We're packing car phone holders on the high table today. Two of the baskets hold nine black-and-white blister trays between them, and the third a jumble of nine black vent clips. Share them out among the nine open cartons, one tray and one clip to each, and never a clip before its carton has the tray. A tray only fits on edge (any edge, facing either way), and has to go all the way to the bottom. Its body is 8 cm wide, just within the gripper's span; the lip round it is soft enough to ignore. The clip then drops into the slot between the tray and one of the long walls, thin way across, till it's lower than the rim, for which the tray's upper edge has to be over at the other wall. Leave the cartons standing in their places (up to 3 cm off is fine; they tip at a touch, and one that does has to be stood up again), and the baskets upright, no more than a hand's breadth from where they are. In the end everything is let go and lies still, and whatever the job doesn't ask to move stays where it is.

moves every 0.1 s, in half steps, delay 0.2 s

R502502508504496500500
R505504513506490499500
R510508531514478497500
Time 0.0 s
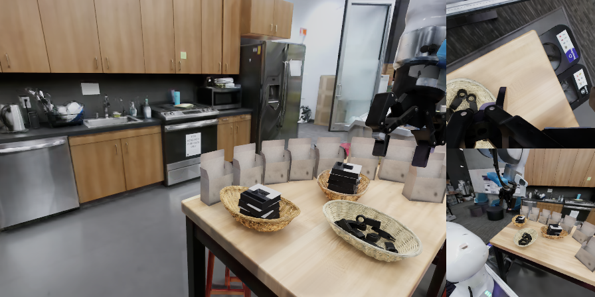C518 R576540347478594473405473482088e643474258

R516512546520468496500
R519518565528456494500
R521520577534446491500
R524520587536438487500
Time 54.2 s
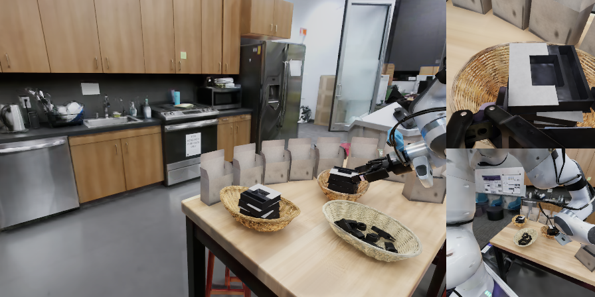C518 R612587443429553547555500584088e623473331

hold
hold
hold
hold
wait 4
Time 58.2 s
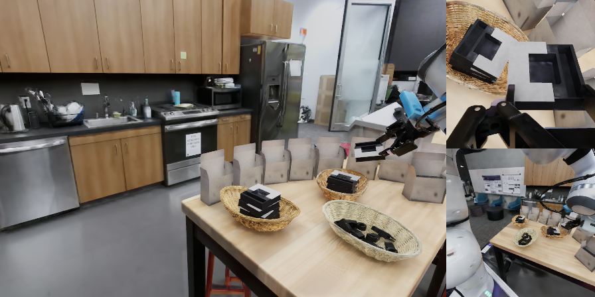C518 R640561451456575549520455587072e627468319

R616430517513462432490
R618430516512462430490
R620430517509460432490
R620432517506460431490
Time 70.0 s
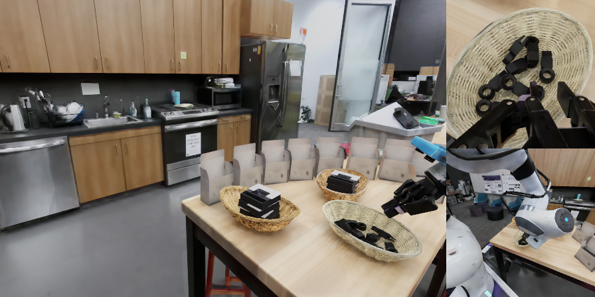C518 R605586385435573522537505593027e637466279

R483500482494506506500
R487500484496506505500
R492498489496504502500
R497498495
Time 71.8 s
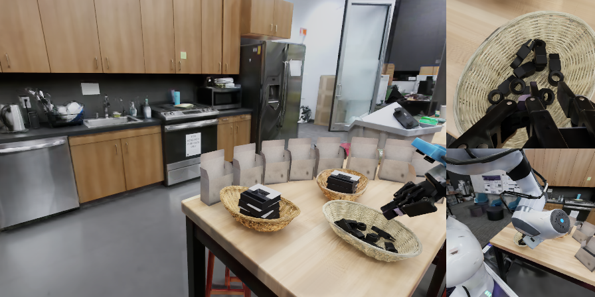C518 R603586383434572522539509592027e639467276

R502498504
hold
hold
hold
hold
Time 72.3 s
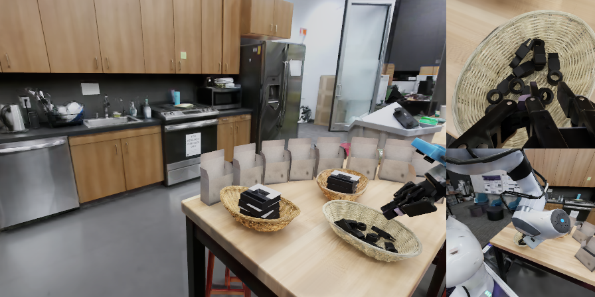C518 R604586383434572522539508592027e639467276

hold
R489506501499498498500
R480512506498498496500
R464520513496498493500
R456526519494498489500
R460524519494500492500
R460524519494500494500
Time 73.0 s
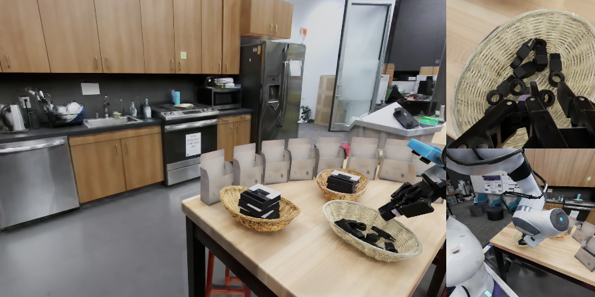C518 R601588384436574520538508592027e638466279

R467522520494502494500
R469520519497502495500
R470516516497502495500
R475512513
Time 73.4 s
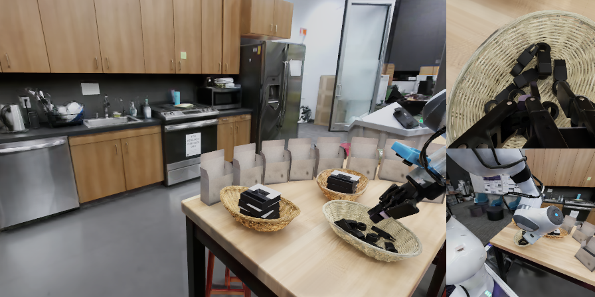C518 R596591386438577517537510593027e636465285

R477510512
R479510511499504498500
R477510512498504496500
R476512511
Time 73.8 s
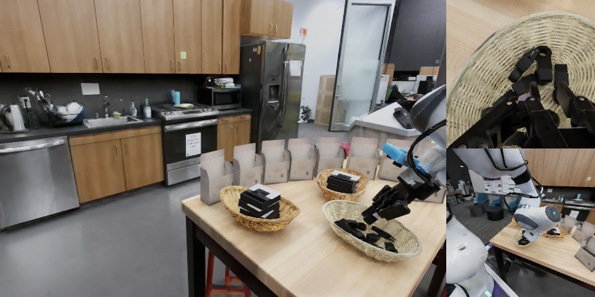C518 R594592387439578515536510593027e634465289

R480508509
R483506507
R489504506
R491500505
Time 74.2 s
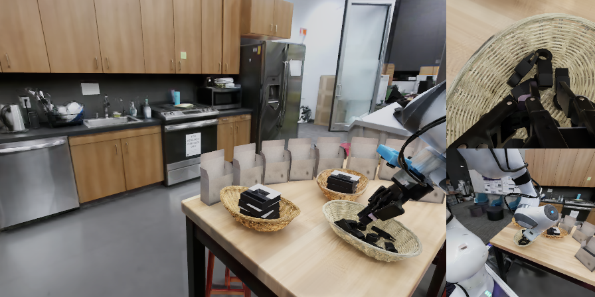C518 R592594388441579514536510593027e633464291

R491500505
R491500505
R492500502
R494500501
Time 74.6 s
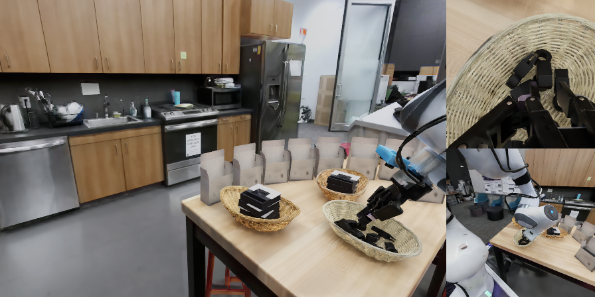C518 R592594388441579515537510592027e633464292

hold
hold
hold
hold
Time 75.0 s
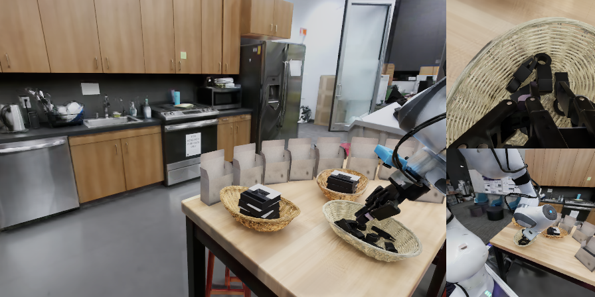C518 R591594388441579516538510592027e632464292

R497506499
R494510501
R494510501
R492514502
R491514505
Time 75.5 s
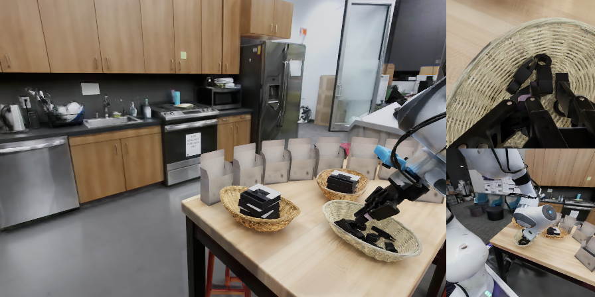C518 R590594388441579516539511591027e632464293

R494512506
R497508506
R500506504
R500502504
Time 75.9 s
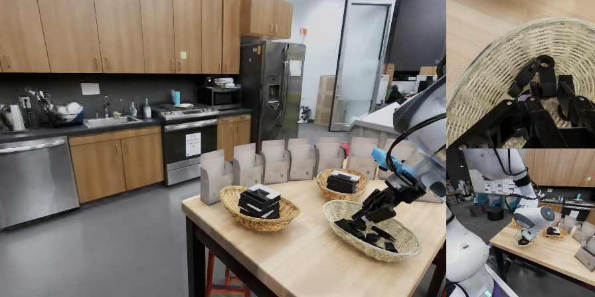C518 R589596388441579516539511591027e631464295

R502500504
hold
hold
hold
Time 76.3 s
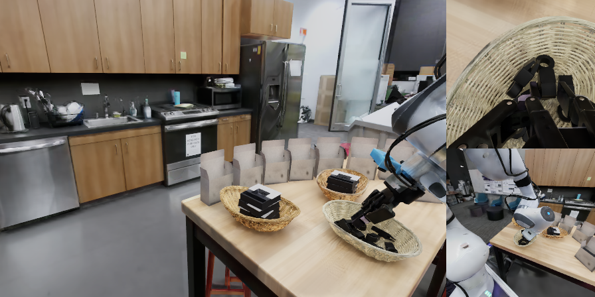C518 R589596389441579516539511592027e631464295

hold
hold
hold
R500500500500500500473
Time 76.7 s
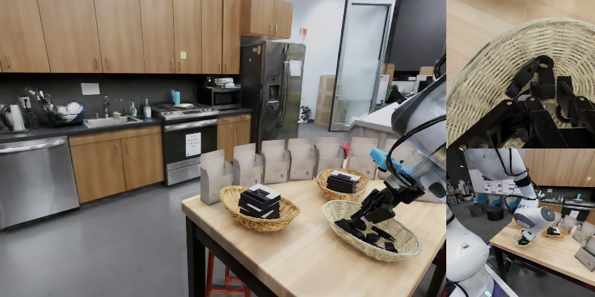C518 R589596389441579516538510592027e631464296

R500500500500500500473
R500500500500500500476
R500500500500500500484
R500500500500500500484
